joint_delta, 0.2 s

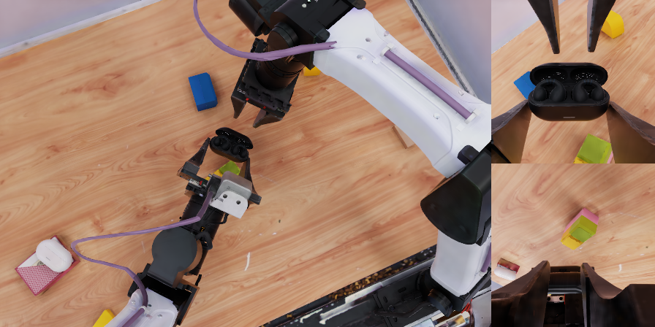R joints 20 119 113 -72 -9 64, 385 -108 150, 14 21 -97, -67 -70 -25, 31. L joints -49 109 40 70 -3 17, 340 -50 129, 70 -71 0, -68 -68 -28, 68. Camera 157 -6 755, 24 -10 -96, -39 -92 0

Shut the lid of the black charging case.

R511495486515495504499 L500500500500500500487
